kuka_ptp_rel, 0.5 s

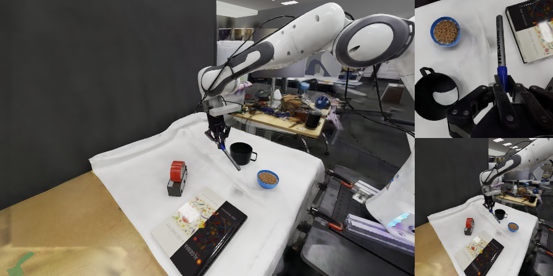R joints 11 42 1 -79 11 101 24, 609 181 182, -39 13 -91, 31 95 1, 17. Camera 228 668 591, 60 -62 -51, -73 -69 -2

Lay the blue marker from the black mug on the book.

PTP_REL {A1 0.32, A2 -1.61, A3 1.82, A4 -8.87, A5 11.71, A6 6.84, A7 12.41}
GRIP(0.0)
